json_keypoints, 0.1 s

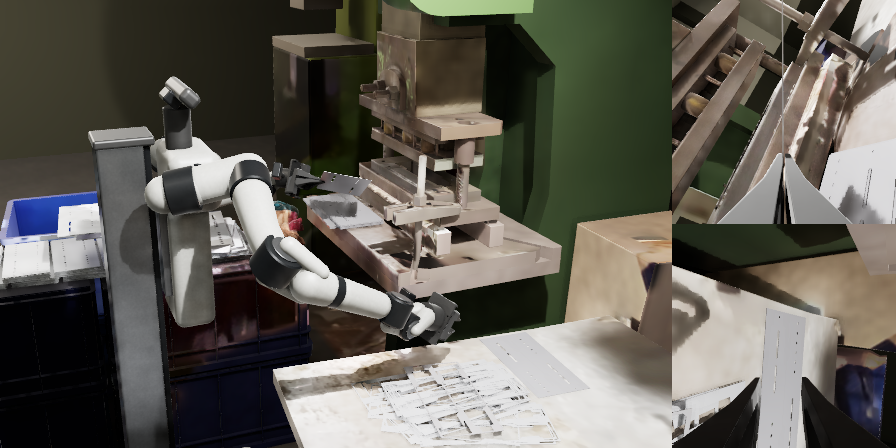R 517 -332 95, 79 37 -49, 51 3 86, 25. L 415 231 289, 61 -79 9, -34 -36 -87, 1. Camera -335 -1691 915, 36 87 -34, 92 -38 0
{"right": {"points": [421.7, -376.3, 153.7, 505.2, -332.8, 75.9, 528.3, -331.5, 114.4]}, "left": {"points": [341.5, 325.9, 278.6, 411.0, 227.5, 280.1, 418.1, 235.0, 298.5]}}

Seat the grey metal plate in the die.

{"right": {"points": [411.6, -367.8, 161.4, 492.3, -317.0, 85.0, 515.0, -314.1, 124.7]}, "left": {"points": [349.7, 321.9, 293.4, 413.7, 219.9, 296.5, 421.7, 227.4, 313.2]}}
